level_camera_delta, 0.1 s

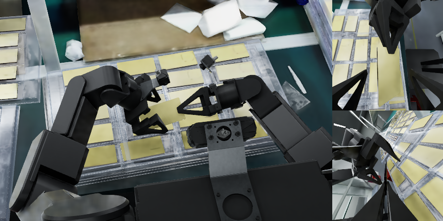R 36 1048 841, -95 25 -16, 11 81 57, 4. L -18 1060 836, 65 75 10, 17 -2 -98, 95. Camera 1170, 0 78 62, 100 0 0

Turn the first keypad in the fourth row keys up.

R502504504545488507496 L494498499500500505501
